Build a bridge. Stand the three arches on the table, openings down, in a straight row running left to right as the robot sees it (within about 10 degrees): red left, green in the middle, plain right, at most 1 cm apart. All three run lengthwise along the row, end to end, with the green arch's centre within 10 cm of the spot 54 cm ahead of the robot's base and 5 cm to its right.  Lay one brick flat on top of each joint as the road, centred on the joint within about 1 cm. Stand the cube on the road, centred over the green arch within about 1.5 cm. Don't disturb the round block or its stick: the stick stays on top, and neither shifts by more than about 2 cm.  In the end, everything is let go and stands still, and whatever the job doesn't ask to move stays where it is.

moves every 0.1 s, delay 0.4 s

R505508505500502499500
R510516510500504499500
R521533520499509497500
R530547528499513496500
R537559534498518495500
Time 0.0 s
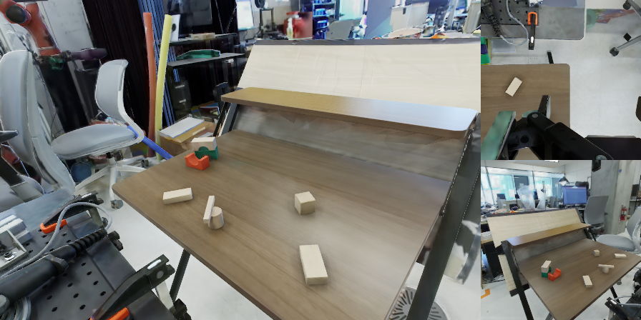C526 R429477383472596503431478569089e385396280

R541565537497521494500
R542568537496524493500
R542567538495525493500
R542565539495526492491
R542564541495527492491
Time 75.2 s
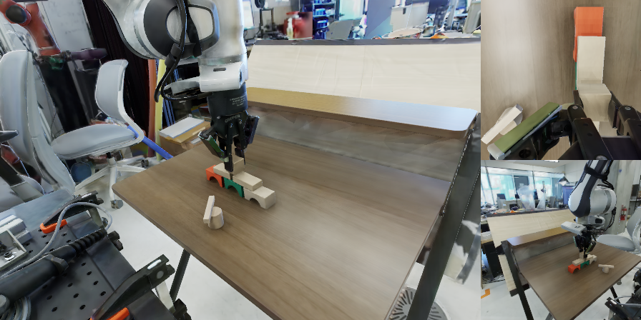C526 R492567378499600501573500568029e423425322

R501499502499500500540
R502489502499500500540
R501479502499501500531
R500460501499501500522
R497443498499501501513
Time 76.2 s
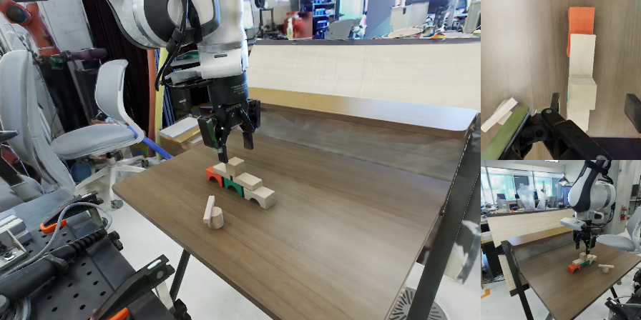C526 R494560380501600501572498569070e421422320

R486483487498502502500
R489493489498502502500
R492497491498502502500
R493497492498502501500
R494496493498502501500
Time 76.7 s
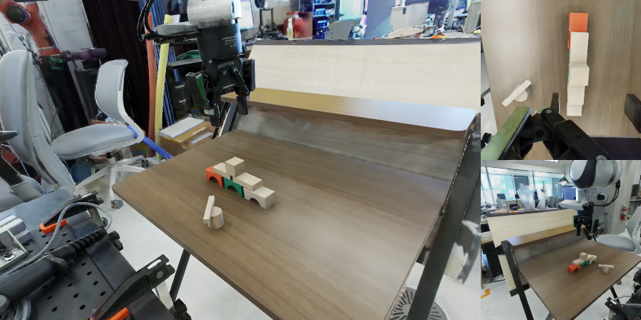C526 R492542378501600502572498570070e415413313

R495495495
R496495497
R497496498
R499498499
hold
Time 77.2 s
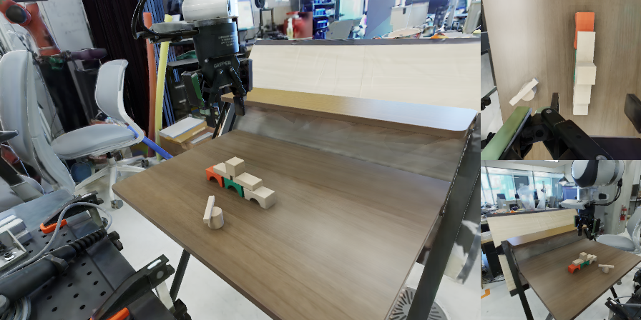C526 R491542377500600501573499569070e414412312

hold
hold
hold
hold
hold
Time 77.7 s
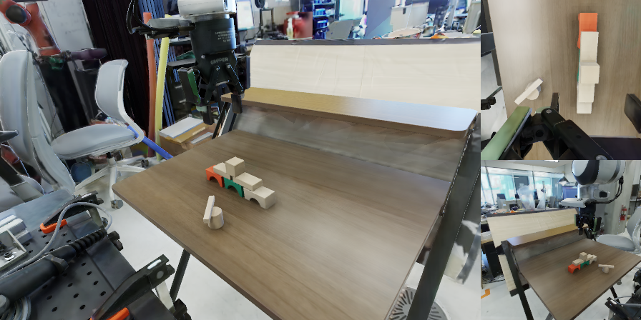C526 R490540376500600500573500568070e413411311

hold
hold
hold
hold
hold
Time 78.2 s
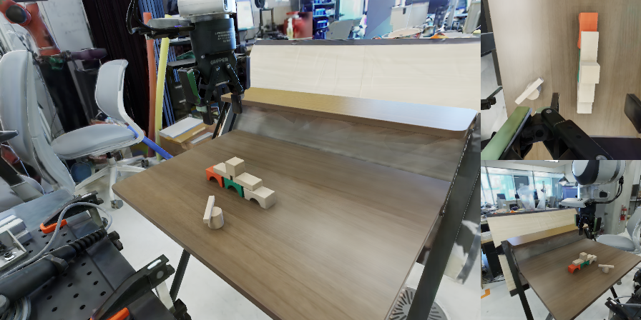C526 R490540376500600500573500568070e413411311

hold
hold
hold
hold
hold
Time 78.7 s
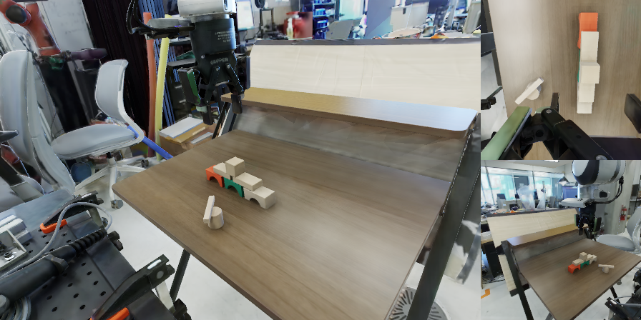C526 R490540376500600500573500568070e413411311

done
